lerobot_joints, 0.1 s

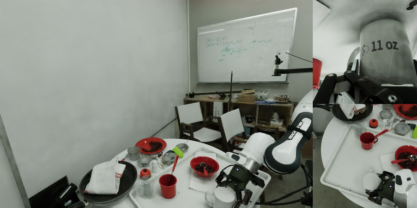R joints -80 81 39 -128 -53 177 -69, 477 -11 70, 36 60 -71, -86 51 0, 82. Camera 396 561 647, 55 -80 -24, -83 -55 -6
{"j1.pos": -80.4, "j2.pos": 81.1, "j3.pos": 38.5, "j4.pos": -127.6, "j5.pos": -52.8, "j6.pos": 176.9, "j7.pos": -69.5, "grip.pos": 98}

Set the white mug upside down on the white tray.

{"j1.pos": -79.5, "j2.pos": 82.8, "j3.pos": 38.2, "j4.pos": -126.4, "j5.pos": -52.6, "j6.pos": 177.2, "j7.pos": -70.1, "grip.pos": 50}
